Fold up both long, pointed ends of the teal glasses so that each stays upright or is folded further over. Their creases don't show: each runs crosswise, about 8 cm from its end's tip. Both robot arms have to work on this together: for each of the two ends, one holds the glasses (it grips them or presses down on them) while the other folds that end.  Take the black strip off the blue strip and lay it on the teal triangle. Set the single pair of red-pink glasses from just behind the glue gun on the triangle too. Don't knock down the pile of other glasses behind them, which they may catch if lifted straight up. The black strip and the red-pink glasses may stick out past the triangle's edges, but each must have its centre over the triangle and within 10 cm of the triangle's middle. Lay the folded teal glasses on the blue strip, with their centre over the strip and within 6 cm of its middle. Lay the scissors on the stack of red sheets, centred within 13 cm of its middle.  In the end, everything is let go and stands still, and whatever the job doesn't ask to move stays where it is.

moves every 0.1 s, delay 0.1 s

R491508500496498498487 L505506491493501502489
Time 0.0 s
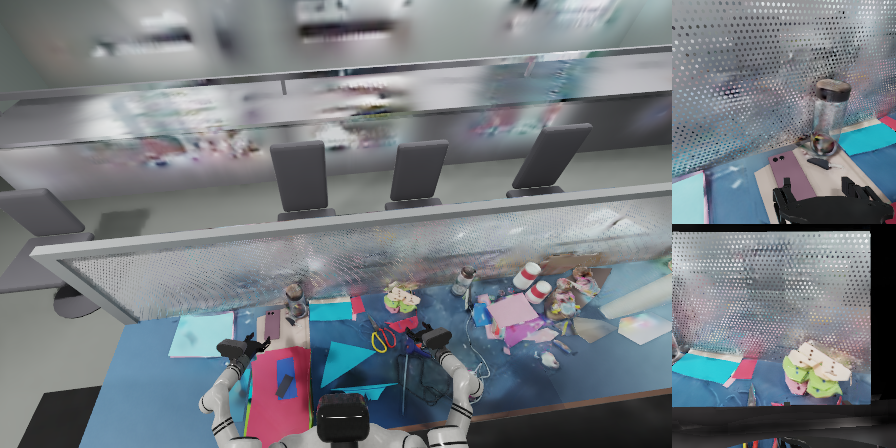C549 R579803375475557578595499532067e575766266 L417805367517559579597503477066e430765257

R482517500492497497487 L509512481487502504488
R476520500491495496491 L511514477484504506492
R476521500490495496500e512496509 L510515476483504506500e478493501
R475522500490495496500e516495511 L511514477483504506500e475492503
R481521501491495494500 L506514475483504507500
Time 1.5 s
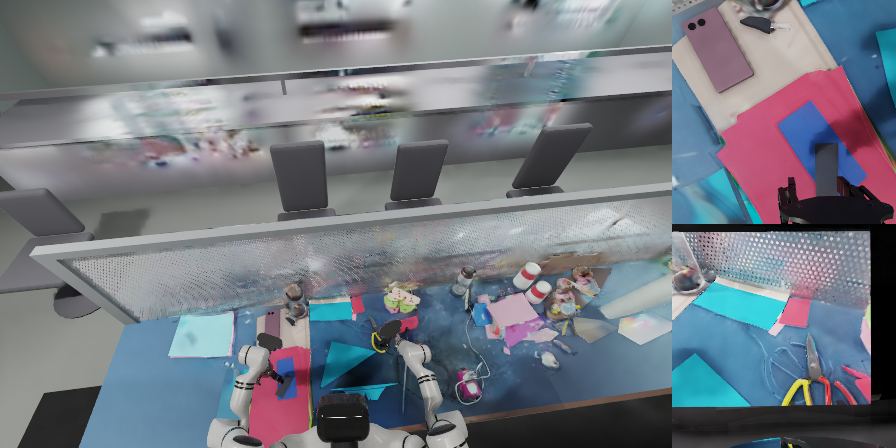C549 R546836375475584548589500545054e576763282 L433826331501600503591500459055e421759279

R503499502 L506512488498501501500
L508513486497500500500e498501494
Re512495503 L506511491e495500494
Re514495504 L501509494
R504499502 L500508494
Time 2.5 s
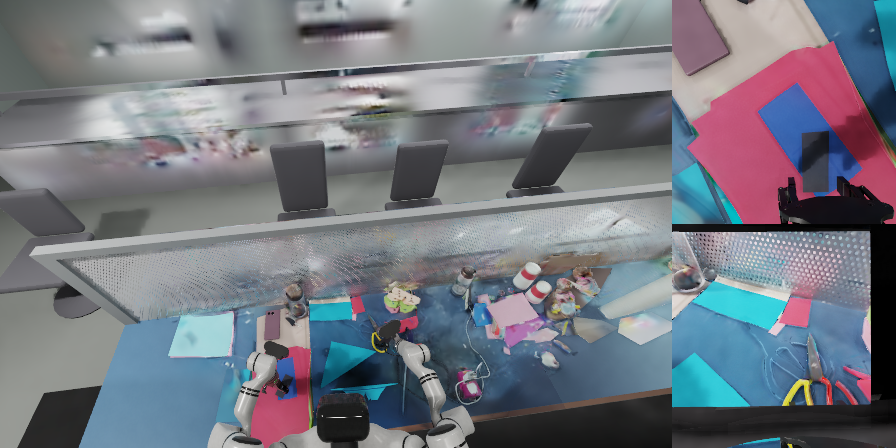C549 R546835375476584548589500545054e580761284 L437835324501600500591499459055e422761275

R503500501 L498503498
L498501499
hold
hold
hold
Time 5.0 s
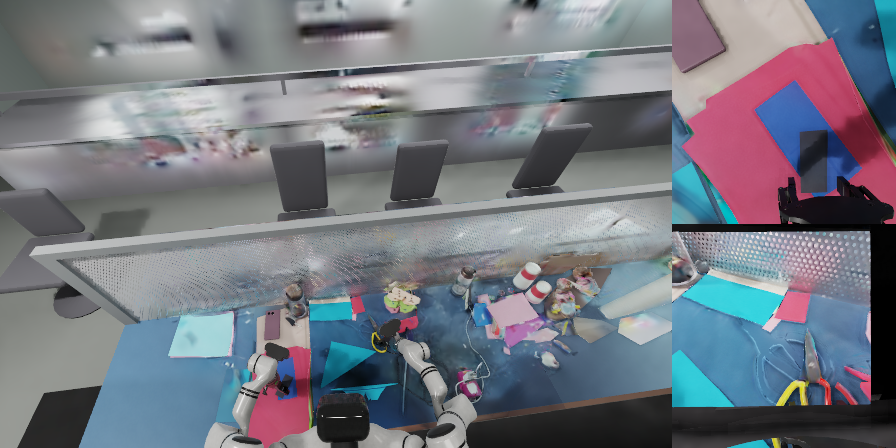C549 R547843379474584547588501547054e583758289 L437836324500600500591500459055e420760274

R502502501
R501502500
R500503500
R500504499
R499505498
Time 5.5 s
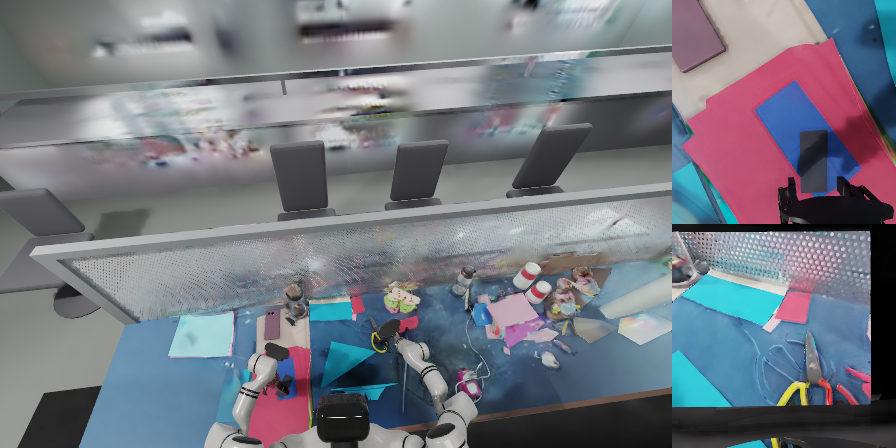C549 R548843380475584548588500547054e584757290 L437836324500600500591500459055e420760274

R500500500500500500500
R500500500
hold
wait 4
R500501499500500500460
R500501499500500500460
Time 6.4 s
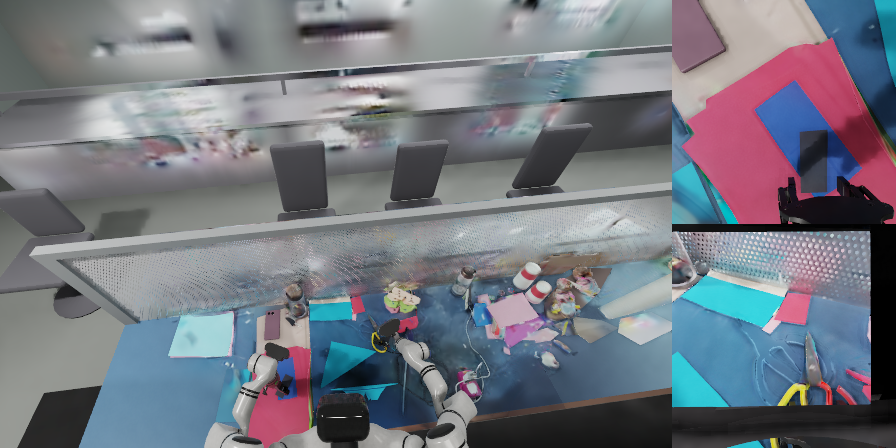C549 R548843380475584549589500547042e583757291 L437836324500600500591500459055e420760274

R500501499500500500460
R500501500500500500462
R500501500500500500462
R500501499500500500462
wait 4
L501502501
L502505502500501500500
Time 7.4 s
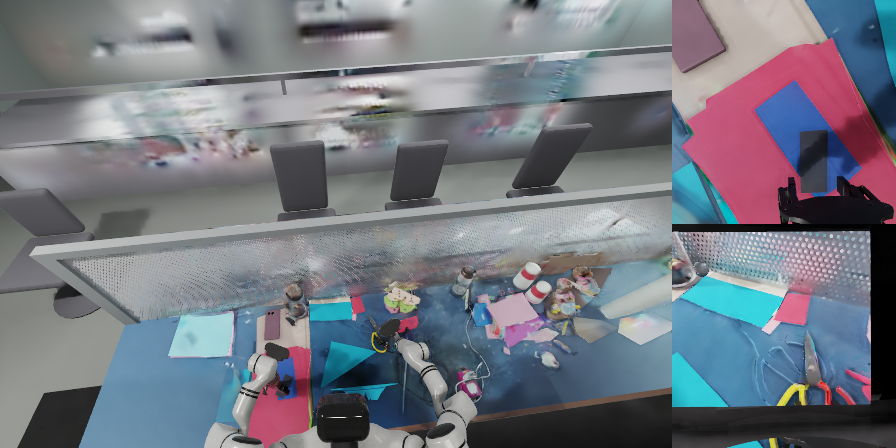C549 R548843380474583549589500546039e583757291 L437836324500600500591500459055e421760274

L503504502
L504504503
L504505504501502500500
L504505503
L504505503e496497504
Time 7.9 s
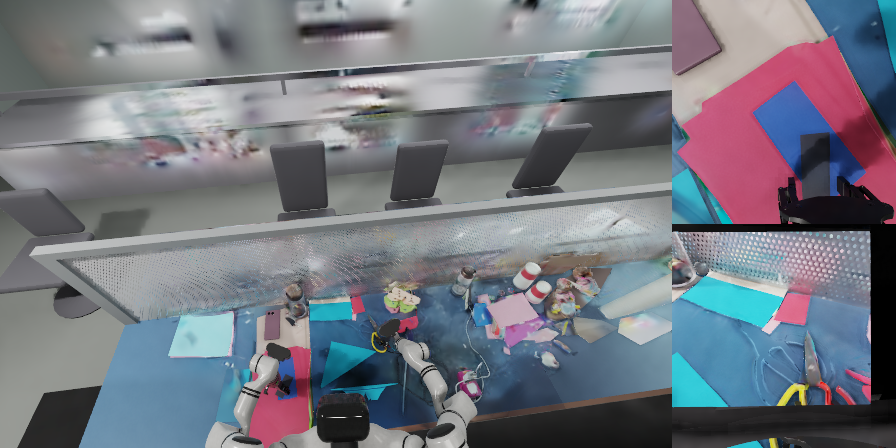C549 R548843380474583549589500546039e583757291 L438839325500600500590500457055e421760275

L504505503e495496506
L501503504500501500500
L500504503
L500505502
L501504501
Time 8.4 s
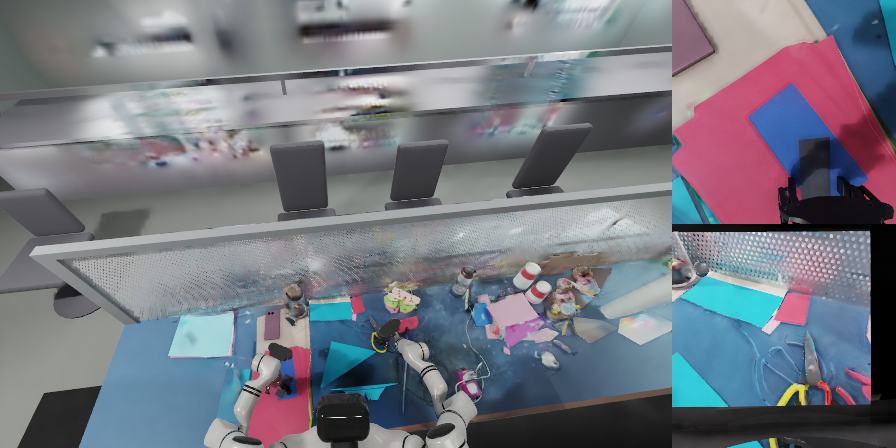C549 R548843380474583549589500546039e583757291 L438841325500600500590500456055e420759276

L502503501
L502503500
L502503500
L502503500
L500500500
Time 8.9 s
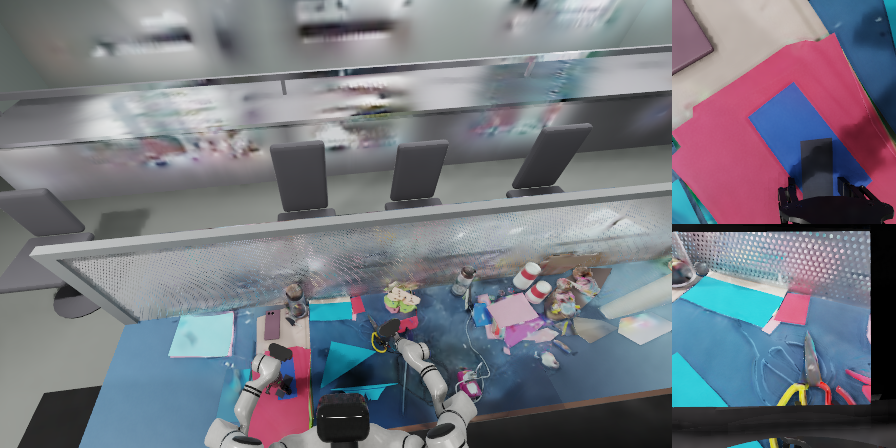C549 R548843380474583549589500546039e583757291 L438842325500600500590500456055e420760276

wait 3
L500499500500500500495
L500499500500500500495
L500500500500500500492
L500500500500500500492
L500500500500500500492
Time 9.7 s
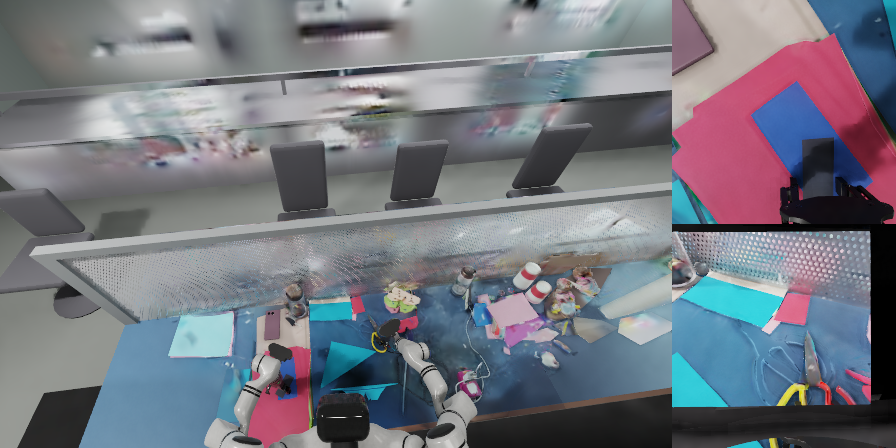C549 R548843380474583549589500546039e583757291 L438842326500600500590500456047e420760276

L501500499500500500492
L501500499500500500492
L500500499500500500492
L500500500500500500493
L501500500500500500494
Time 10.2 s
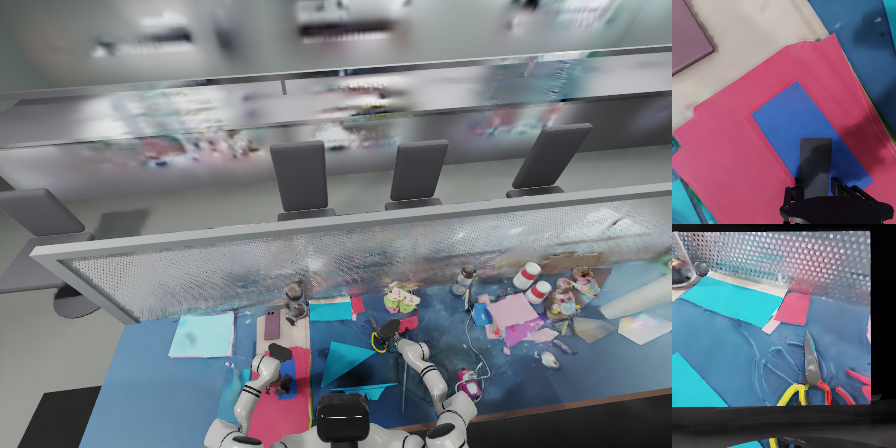C549 R548843380474583549589500546039e583757291 L438842325500600500590500456038e420760275

L501500500500500500495
L500500500500500500495
L500500500500500500506
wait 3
R495490495 L500489500
R490480491 L500478500
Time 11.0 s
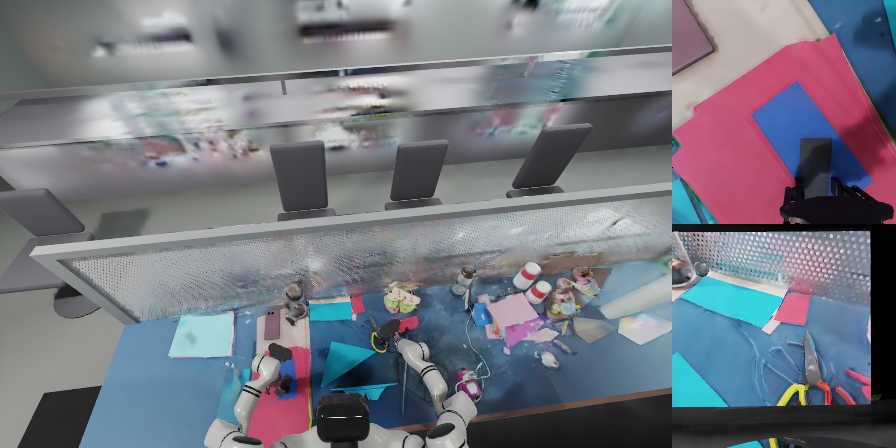C549 R547842379475584548589500546039e584758289 L439841325500600500590499456038e420759276

R482478487501496500490 L497472505
R479485481501493500490 L494471506
R477491477500491500490 L493471508
R475493477500491500490 L492471509
R474494477500491500490 L492471510
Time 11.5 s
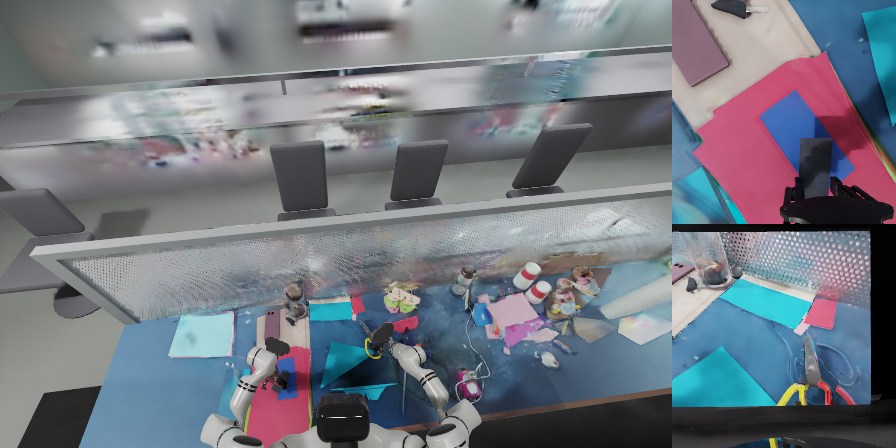C549 R536835369470584545583500556039e585759284 L437826327501600500590499456038e417756280

R474494477500491501490 L492471509
R474494477500490501490 L495482506
R474494476500490500490 L497494504
R473494476501490500490 L499499502
R473494477501491501490e503499498 L498499502e492494503
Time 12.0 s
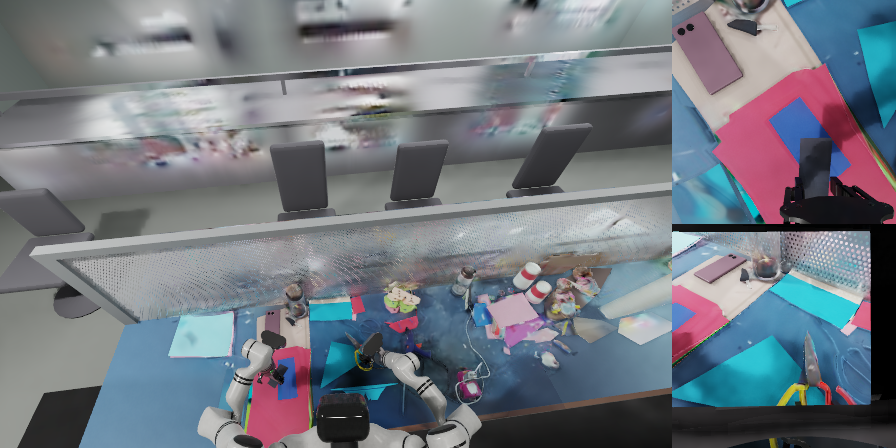C549 R523833356462584539571500570039e585760281 L435819329500600500590500456038e415753284

R474494477500491501490e503498501 L499499502e491493503
R475493479501490500490 L497498502
R473494479501490501490
R471495478500490501490
R471495478500490501490
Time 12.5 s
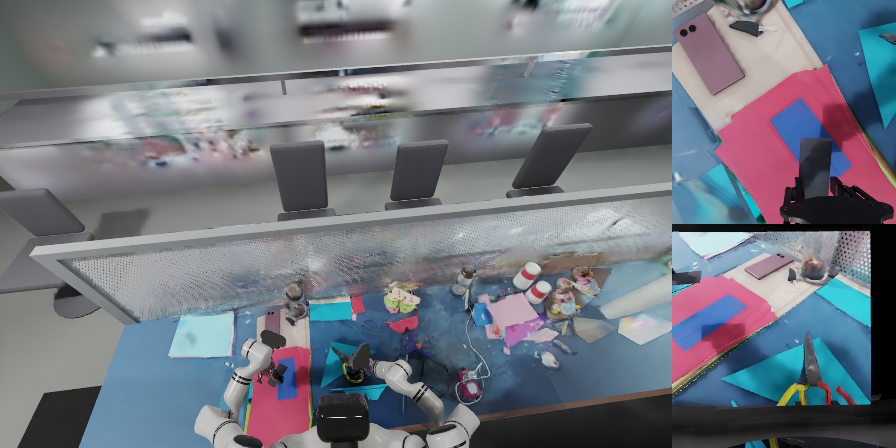C549 R510832344456584531559501581039e584761281 L435819329500600500590500456038e413752284

R469494478501489501490
R470495479500490501490e494499511
R470496480500491501490e494498513 Le494495502
R470496481501491501490 Le494494502
R469496481501491501490
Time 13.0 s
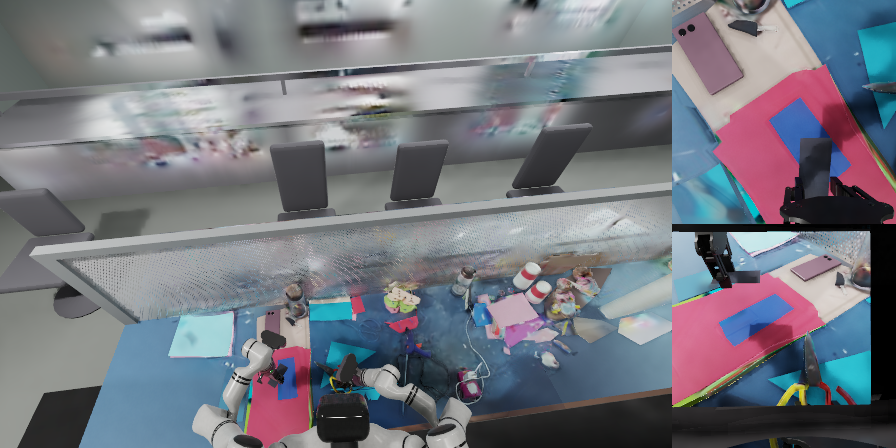C549 R496831333451584522544502590039e580761285 L435819329500600500590500456038e412751284

R468497480500491501490
R468498481500491500490
R468499481501491500490e485496518
R467499481501491501490e486494520
R468499483501491501490
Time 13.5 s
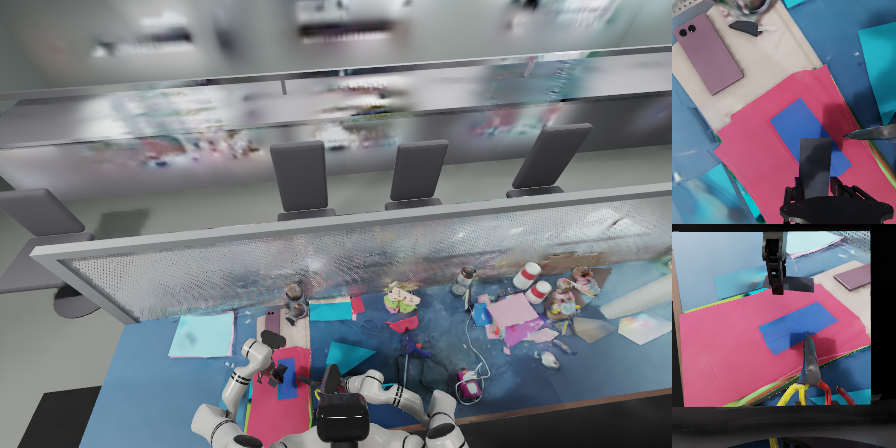C549 R481832323449585514529502596039e572761290 L435819329500600500590500456038e411751284

R467499482500492501490
R465498480500491502490
R465498480500491502490e478491520 Le496495502
R465499480500491501490e476488523 Le495495502
R467499483501490501490
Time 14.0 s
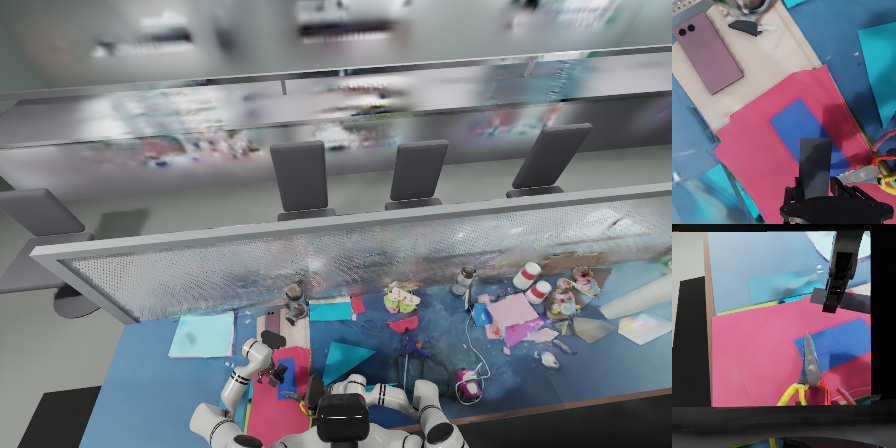C549 R465833313447585506515502599039e561758297 L435819329500600500590500456038e411750285

R468500482500491501490
R471501482499493501490
R477500487500495502490e481485516
R484504491501497501490
R489506495
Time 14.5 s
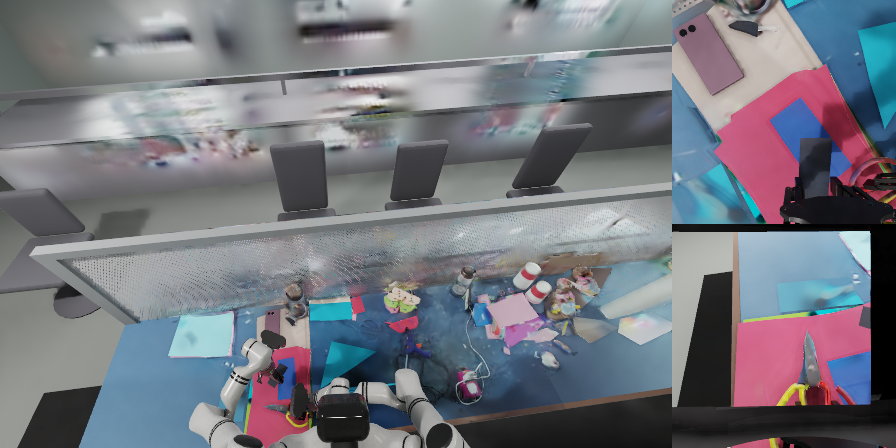C549 R454835307446584501505503600039e551754303 L435819329500600500590500456038e410750285

R490506494
R490503493
R492502495
R492501496
R494503498
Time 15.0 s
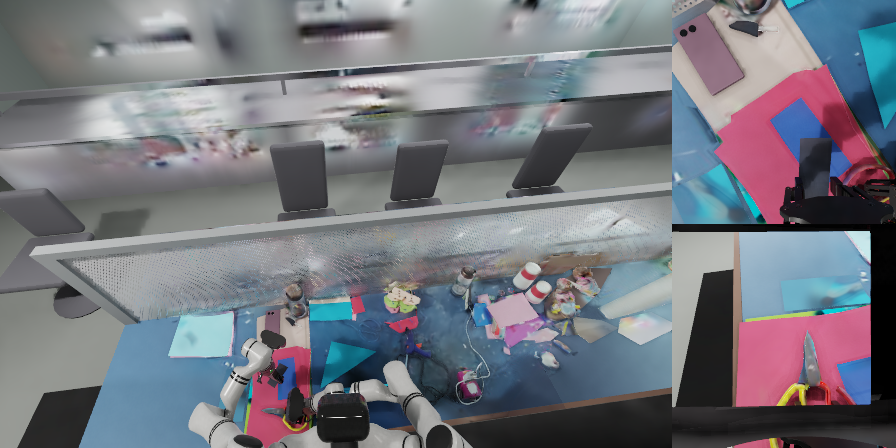C549 R451839304447585501505502600039e545748308 L435819329500600500590500456038e410750285

R496504499
R497504499
R497502498
R497500498
R498499499
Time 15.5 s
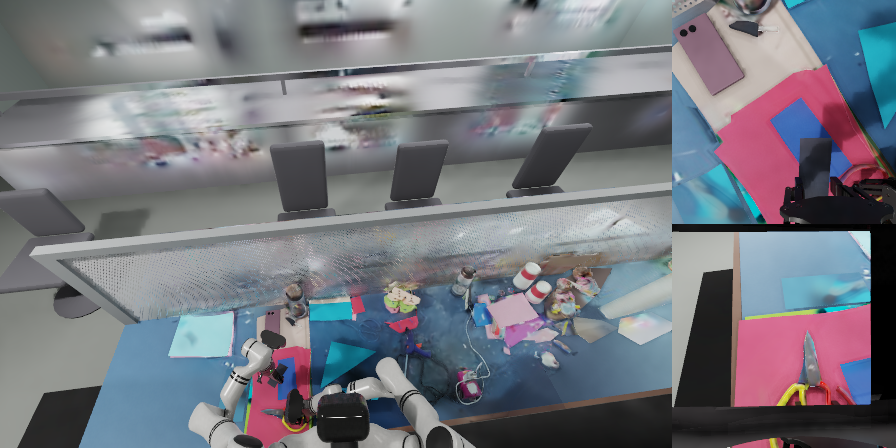C549 R450841304447585501505502600039e541745309 L435819329500600500590500456038e410750285

R498499499
R499499499
R499499499
R499499499
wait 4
R500499500500500500515
R500499500500500500515
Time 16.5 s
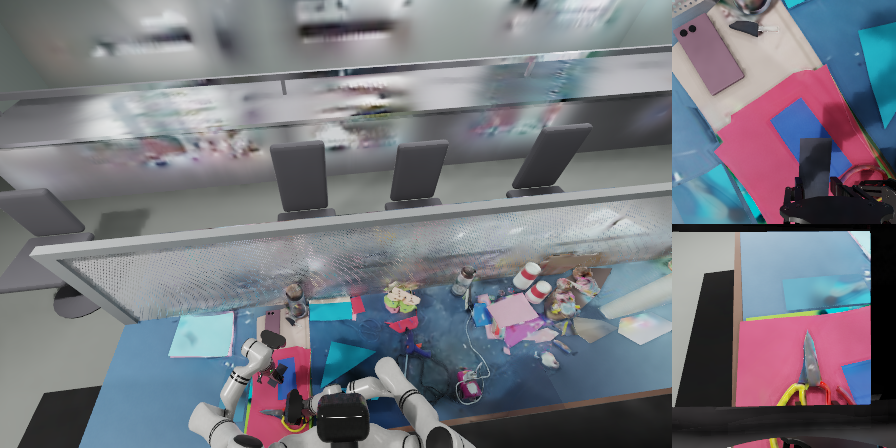C549 R450840304446584501505502600039e541744310 L435819329500600500590500456038e410750285

R500500500500500500513
hold
hold
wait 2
R502487501
R504474501
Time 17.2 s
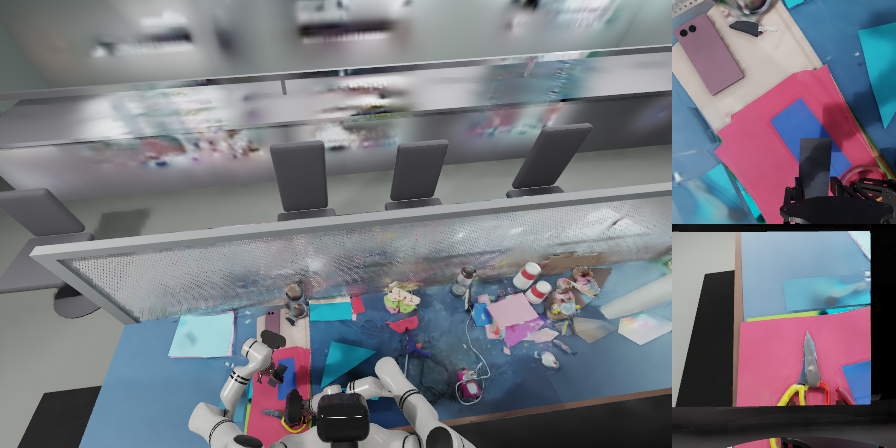C549 R450839303446584500505503600052e543744311 L435819329500600500590500456038e410750285

R512474509499505501500
R522482517497510501500
R529491522496513501500
R530495523496515501500
R531497523496516501500
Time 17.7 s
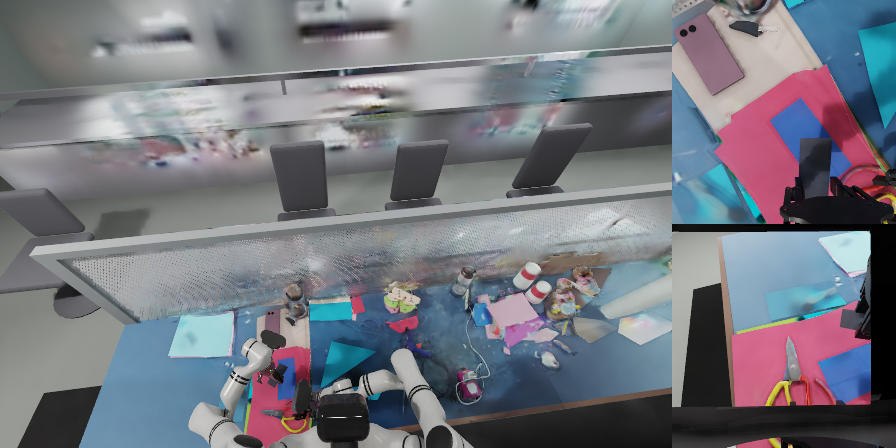C549 R458830309444583504519508598052e554743314 L435819329500600500590500456038e410750285

R530496522495516502500
R531497522495516501500
R531497522495516501500
R530496521495515501500e532508487
R531497521495515501500e531507485
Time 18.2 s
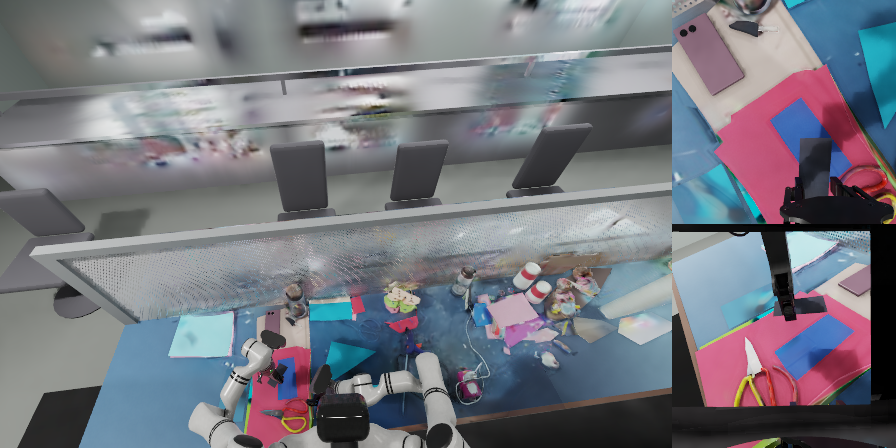C549 R474827321444582514547518586052e572746310 L435819329500600500590500456038e410750285

R532498518495516502500
R532498518495516501500
R532498519495515501514
R531497518495515502514
R532497517495517503509 Le497496502
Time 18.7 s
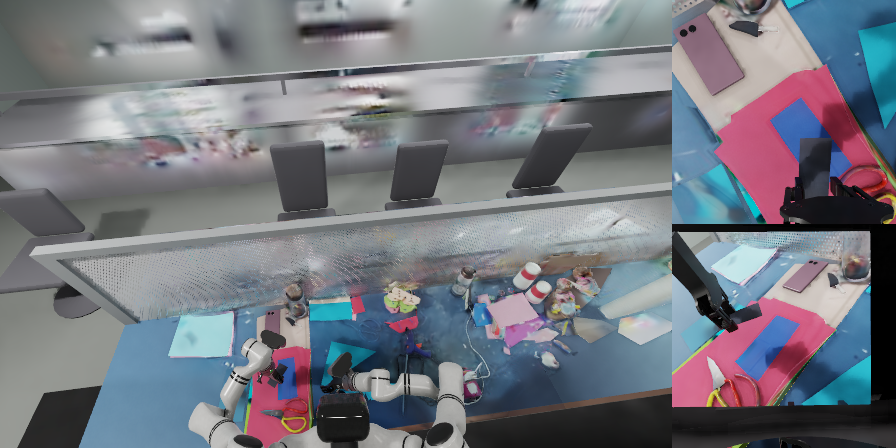C549 R490826330447582522569527568064e586747303 L435819329500600500590500456038e410749285

R531497517496518504500 Le497496502
R532498517496518504500
R532497516496517504500
R532497517496517504500
R532498516496517504500e515504474
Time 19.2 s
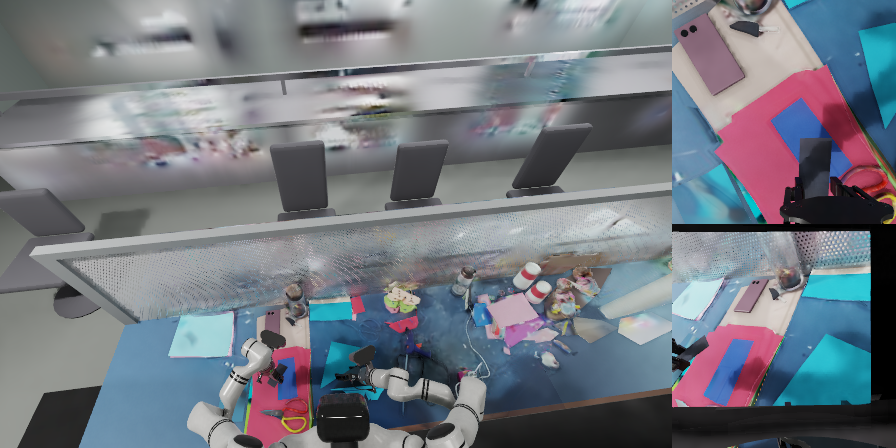C549 R506824339449580532584537541065e597748293 L435819329500600500590500456038e409749285

R532498515496518504500e513505473
R531499512495518504500
R532499514495517504500 L510504504499506500500
R532498515495517504500 L521508507499512500500
R532499515496517504500 L531509509500515499500
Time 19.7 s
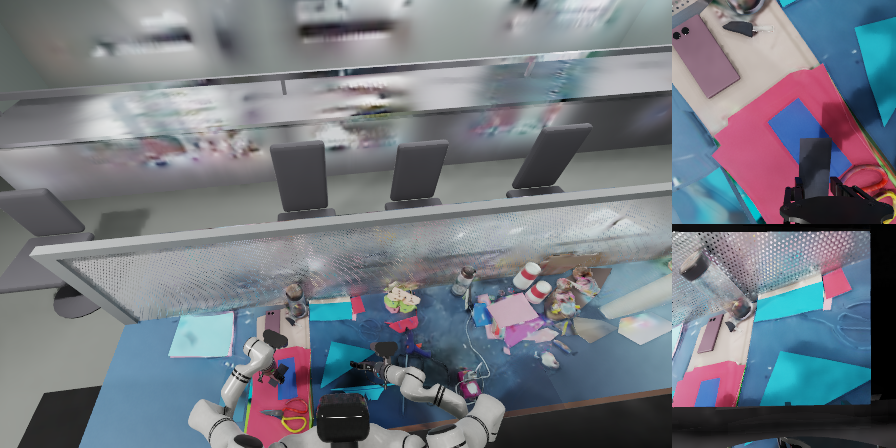C549 R522822347455579542589546509065e602749282 L439821331500600499586500449038e411749288

R532499515496517504500e504503481 L532509509501515499500
R532500515495517504500e503504482 L532510509501516500500
R530501514495517505500 L532510509500516500500
R530501513496516505500 L533509509500516499500
R531500515498514504500 L532509510500516499500
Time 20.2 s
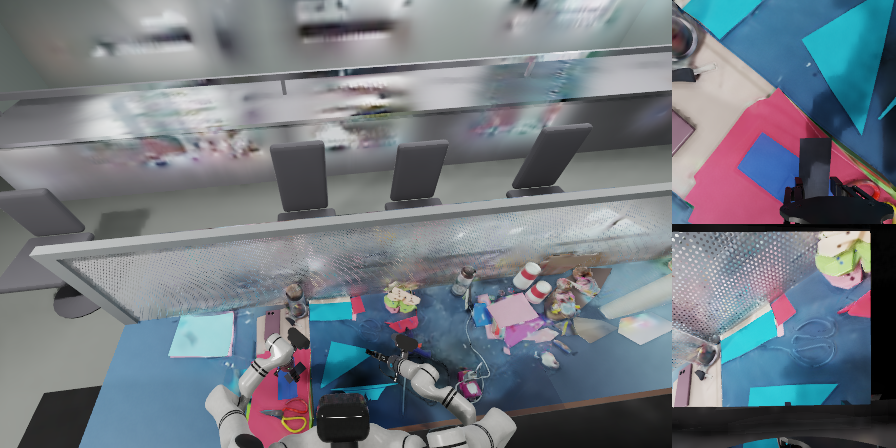C549 R537822355462579548584551482065e604749276 L452825334500600500570500428038e419749295

R531500516498514504500 L532510509500515500500
R531500516498514505500 L533510509500515500500
R530500516499513505500 L534509508500516499500
R531500517499513504500 L533509508500516499500
R531501517498513504500 L533510508500516499500
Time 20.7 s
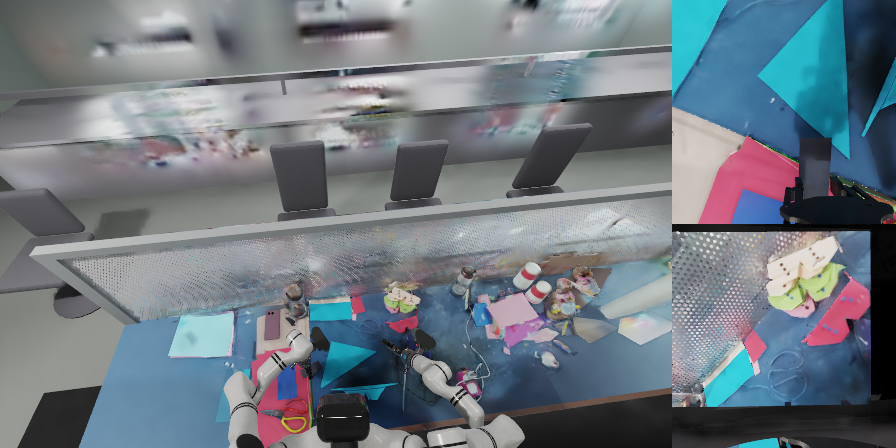C549 R555822364469577555571557460065e606748272 L469831339500600500544500410038e432748303

R530501517498513504500e497504498 L533510508500516499500
R529500518499513504500e495505498 L533511507500514500500
R527501515498513505500 L532513507500513500500
R528502516498514505500 L529517506500508499500
R528499519499513505500 L525519505
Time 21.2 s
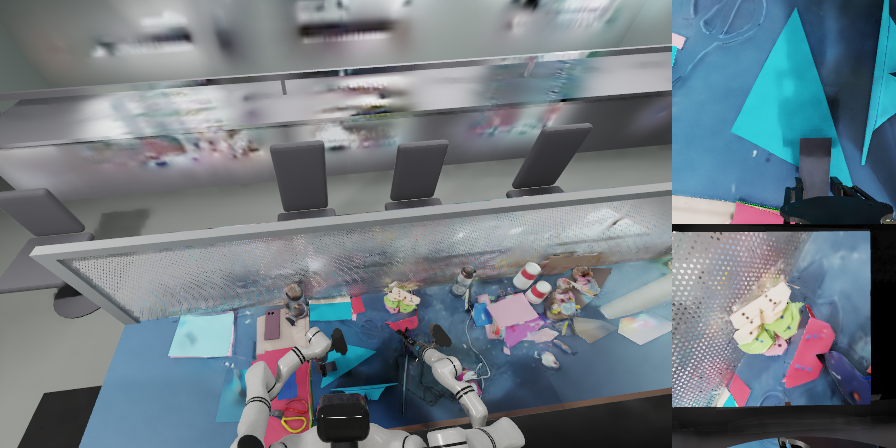C549 R571822373478577560555560442065e606748273 L483838344500600500523500403038e444746308

R527500518499513505500 L516516501e517494505
R528500519499514505500 L509511499e509495504
R515500512500508503500 L502505500
R508504512500506503500
R509509515499508503500 L502501499
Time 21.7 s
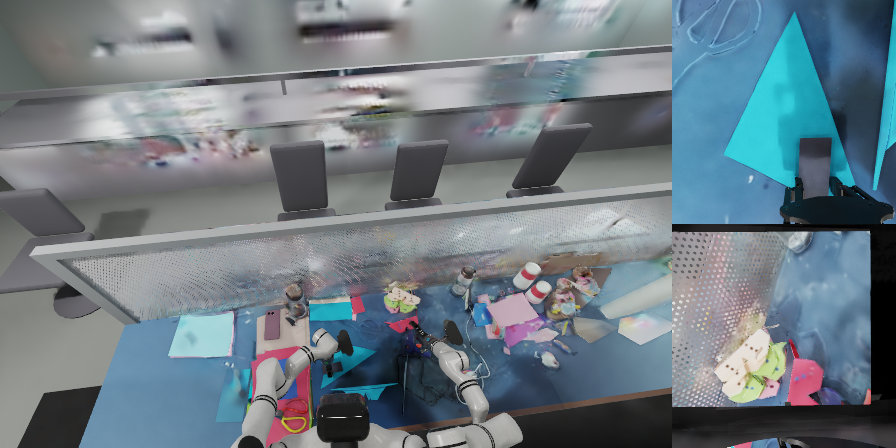C549 R582823379484577562540562433065e605749276 L487843344500600500523500403038e450744309

R509508516499508503500e488507511
R501503509500504502500e491506506 L502500499
R497506506500502501500 Le498494505
R497509506500502501500 Le498493505
R496508507500502501500 L498499503
